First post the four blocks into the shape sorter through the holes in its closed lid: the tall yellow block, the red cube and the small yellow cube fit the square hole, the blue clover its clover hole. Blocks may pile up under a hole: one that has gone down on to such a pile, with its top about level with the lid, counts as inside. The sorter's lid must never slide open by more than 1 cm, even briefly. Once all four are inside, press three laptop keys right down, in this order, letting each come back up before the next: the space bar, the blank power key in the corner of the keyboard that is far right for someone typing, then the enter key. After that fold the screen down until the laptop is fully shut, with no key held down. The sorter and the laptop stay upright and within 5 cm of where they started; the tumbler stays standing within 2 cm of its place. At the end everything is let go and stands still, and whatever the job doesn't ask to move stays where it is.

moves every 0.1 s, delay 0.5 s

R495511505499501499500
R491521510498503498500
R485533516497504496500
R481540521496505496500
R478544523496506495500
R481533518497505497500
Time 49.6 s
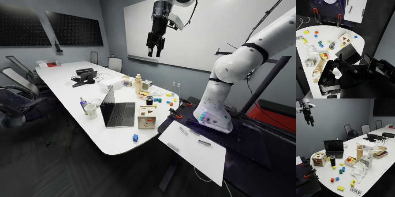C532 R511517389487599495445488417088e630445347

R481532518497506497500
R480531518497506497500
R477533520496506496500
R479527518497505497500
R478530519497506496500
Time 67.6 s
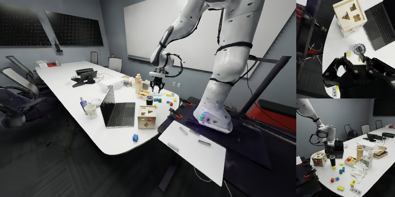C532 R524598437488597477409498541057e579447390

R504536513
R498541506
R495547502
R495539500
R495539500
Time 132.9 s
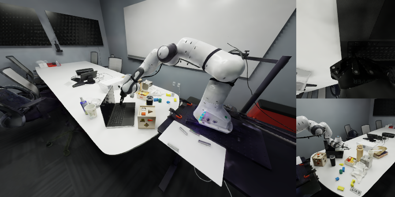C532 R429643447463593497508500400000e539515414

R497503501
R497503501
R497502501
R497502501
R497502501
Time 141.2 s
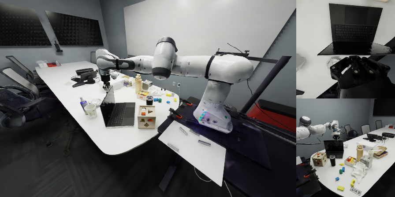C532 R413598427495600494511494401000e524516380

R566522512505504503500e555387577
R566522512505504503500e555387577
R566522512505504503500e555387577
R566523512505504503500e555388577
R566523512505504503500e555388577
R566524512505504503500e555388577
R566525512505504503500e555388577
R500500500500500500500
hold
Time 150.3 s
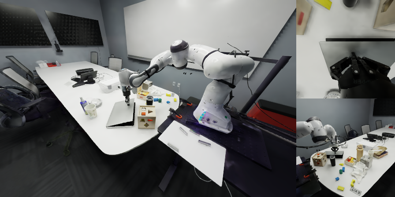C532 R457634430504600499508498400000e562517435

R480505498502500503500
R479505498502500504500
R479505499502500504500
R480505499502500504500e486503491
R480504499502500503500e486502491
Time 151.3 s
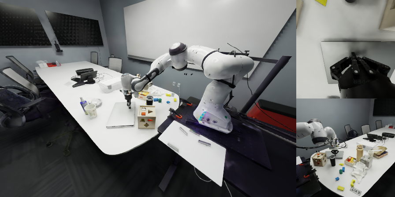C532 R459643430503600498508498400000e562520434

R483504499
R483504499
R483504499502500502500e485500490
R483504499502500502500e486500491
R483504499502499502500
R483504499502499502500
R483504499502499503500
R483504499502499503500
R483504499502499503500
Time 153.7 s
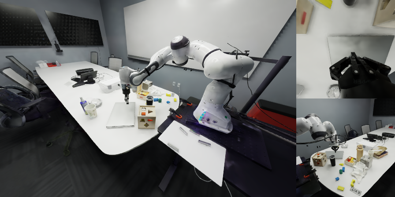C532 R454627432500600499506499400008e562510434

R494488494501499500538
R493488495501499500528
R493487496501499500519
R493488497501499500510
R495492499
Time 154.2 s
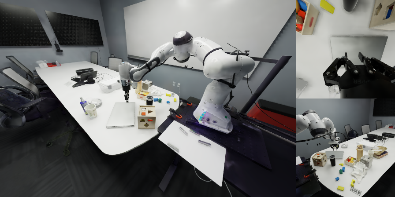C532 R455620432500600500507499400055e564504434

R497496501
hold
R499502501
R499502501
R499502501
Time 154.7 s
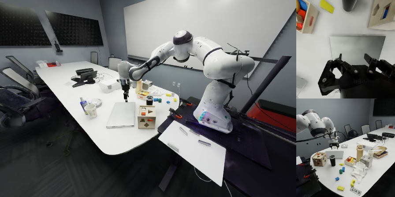C532 R454617430500600500508500400088e564504434

R499502501
R499502501
R499502501
R499502501
R499502501
R498502501
R498502501
R498501500
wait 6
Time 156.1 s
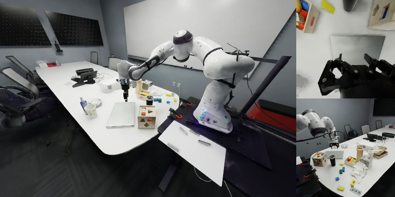C532 R454617430501600500508500400088e564503433

hold
hold
hold
hold
hold
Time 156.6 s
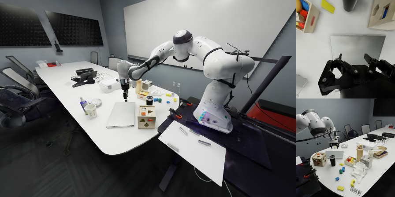C532 R454617430501600500508500400088e563503433

hold
hold
hold
hold
hold
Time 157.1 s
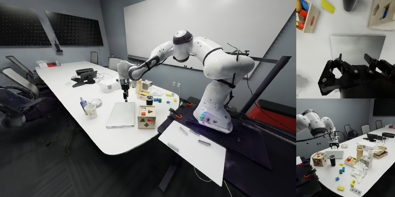C532 R454617430501600500508500400088e563503433

done
